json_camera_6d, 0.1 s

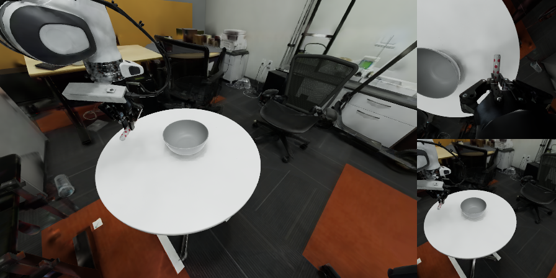R -282 -45 508, -6 74 67, -100 -5 -4, 17. Camera 415, 6 -74 -67
{"arm": {"position": [-0.282, -0.045, 0.508], "rotation": [-0.006, 0.667, -0.745, -0.998, -0.051, -0.038], "gripper": 0.017}}

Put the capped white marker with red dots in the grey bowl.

{"arm": {"position": [-0.284, -0.044, 0.507], "rotation": [-0.006, 0.666, -0.746, -0.998, -0.051, -0.037], "gripper": 0.000}}
